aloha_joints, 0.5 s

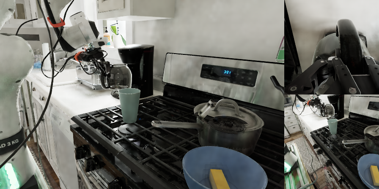R joints 33 17 5 -119 -38 154 64, 541 397 158, 43 4 -90, -10 99 -1, 30. Camera -10 -605 379, 60 75 -28, 78 -63 0
[0.576, 0.300, 0.088, -2.073, -0.665, 2.686, 1.121, 0.34]

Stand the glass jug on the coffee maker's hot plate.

[0.556, 0.418, 0.109, -1.914, -0.632, 2.649, 1.065, 0.00]
